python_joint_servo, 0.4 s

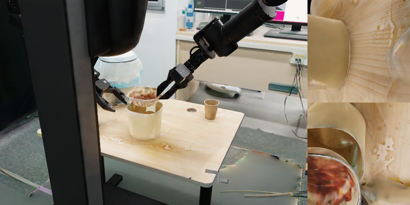R joints -76 -61 127 -115 50 -13 8, 242 -92 186, 1 65 -76, 1 76 65, 8. L joints -23 50 -79 -75 -157 24 32, 241 92 91, -2 -83 -56, 100 0 -3, 92. Camera -789 -568 680, 82 40 -42, 44 -90 0
right.servo_j([-1.334, -1.062, 2.211, -2.001, 0.872, -0.235, 0.139])
right.gripper.move(0.008)
left.servo_j([-0.410, 0.875, -1.375, -1.308, -2.745, 0.413, 0.561])
left.gripper.move(0.092)

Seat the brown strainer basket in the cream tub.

right.servo_j([-1.331, -1.060, 2.213, -2.003, 0.873, -0.232, 0.142])
right.gripper.move(0.000)
